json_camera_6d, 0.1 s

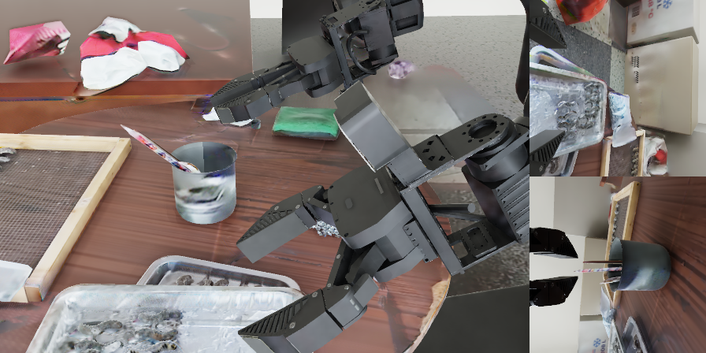R -60 -100 800, -91 42 -4, 28 54 -80, 28. L -30 109 482, -82 51 24, -6 -50 86, 108. Camera 487, 0 -87 -50
{"right": {"position": [-0.060, -0.100, 0.800], "rotation": [0.312, 0.734, 0.603, 0.279, 0.536, -0.797], "gripper": 0.028}, "left": {"position": [-0.030, 0.109, 0.482], "rotation": [-0.566, -0.697, -0.441, -0.056, -0.501, 0.864], "gripper": 0.108}}

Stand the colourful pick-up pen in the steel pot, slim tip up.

{"right": {"position": [-0.030, -0.117, 0.791], "rotation": [0.311, 0.733, 0.604, 0.287, 0.534, -0.796], "gripper": 0.070}, "left": {"position": [-0.030, 0.109, 0.482], "rotation": [-0.566, -0.697, -0.441, -0.056, -0.501, 0.864], "gripper": 0.108}}
